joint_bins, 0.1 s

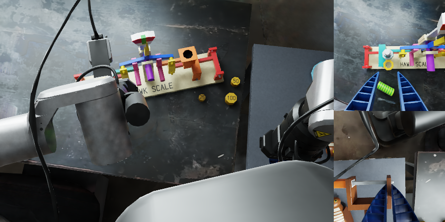R joints -67 -86 94 -130 101 -56 -9, 180 -266 74, -21 8 -97, 36 93 0, 8. L joints -69 43 -70 -116 39 89 4, 419 71 145, 52 0 -86, -2 -100 -1, 35. Camera 126 7 869, 28 -7 -96, -23 -97 0

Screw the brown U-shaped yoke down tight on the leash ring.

128 128 128 128 128 128 128 0 129 129 128 127 127 127 127 90
